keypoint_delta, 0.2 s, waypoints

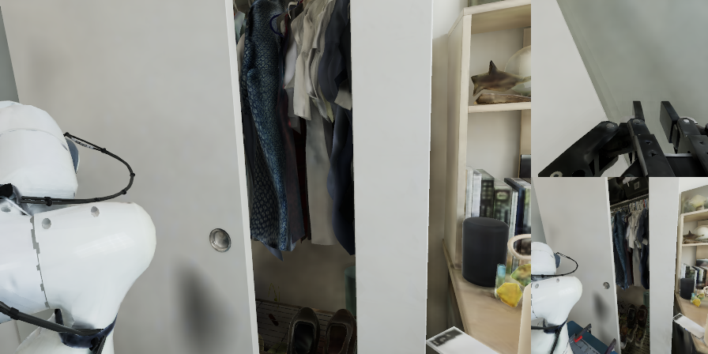R -847 235 1046, 2 64 77, -83 -42 37, 23. Camera 481, -1 17 99, 100 7 0

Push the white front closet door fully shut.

R517501531480493507517513490
